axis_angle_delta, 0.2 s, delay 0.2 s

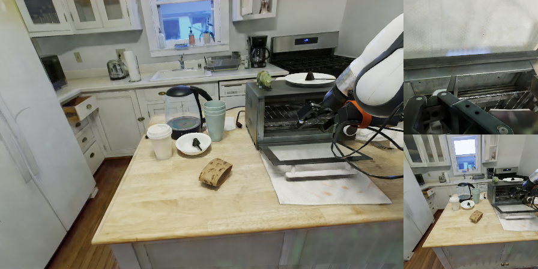R 522 -142 118, 51 -15 -85, 54 82 18, 88. Camera 295 471 415, 71 -53 -46, -63 -77 -8

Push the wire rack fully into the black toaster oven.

done
